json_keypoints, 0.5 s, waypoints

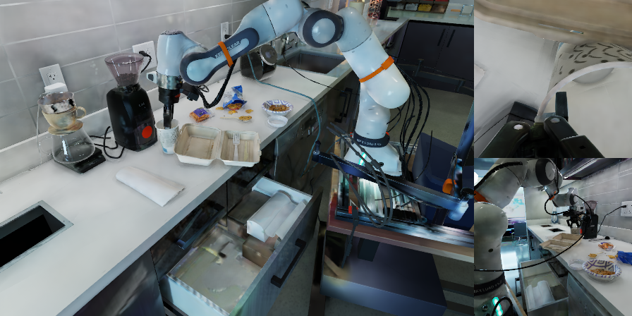R 730 269 96, 15 6 -99, -43 90 -1, 49. Camera 173 1139 630, 26 -79 -56, -95 -31 0
{"arm": {"points": [711.6, 262.4, 214.7, 744.5, 238.1, 96.7, 715.0, 300.7, 95.9]}}

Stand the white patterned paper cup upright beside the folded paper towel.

{"arm": {"points": [709.8, 261.9, 217.9, 742.6, 237.5, 99.8, 713.1, 300.1, 99.0]}}
